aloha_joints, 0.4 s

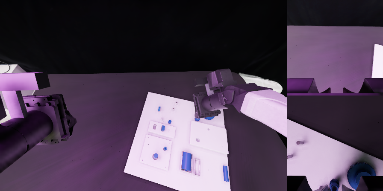R joints 5 114 83 -38 0 0, 411 -213 39, 35 4 -94, 9 -100 0, 28. L joints -1 72 72 -42 -1 0, 335 248 232, 74 0 -67, 0 -100 0, 25. Camera 208 49 547, 54 -3 -84, -5 -100 0
[-0.012, 1.250, 1.253, -0.733, -0.014, -0.006, 0.34, 0.092, 1.986, 1.445, -0.669, -0.001, 0.001, 0.38]

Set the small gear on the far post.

[-0.012, 1.250, 1.253, -0.733, -0.014, -0.006, 0.33, 0.094, 1.985, 1.419, -0.653, -0.005, -0.003, 0.39]
